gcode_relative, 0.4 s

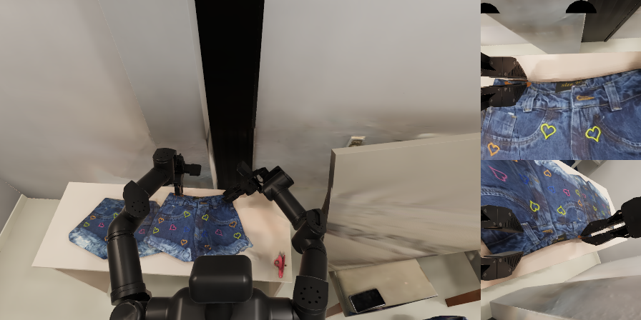R 557 8 40, -9 76 -64, 93 -16 -32, 33. L 580 231 47, -6 6 -100, -99 8 7, 10. Camera -81 -46 1304, 56 -1 -83, -1 -100 1

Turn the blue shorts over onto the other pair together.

T1 G91 G1 X-7.3 Y-11.1 Z17.3 A0.1 B-1.8 C0.3 S42.0
T2 G91 G1 X0.3 Y12.7 Z16.1 A0.1 B-0.5 C-0.1 S0.0
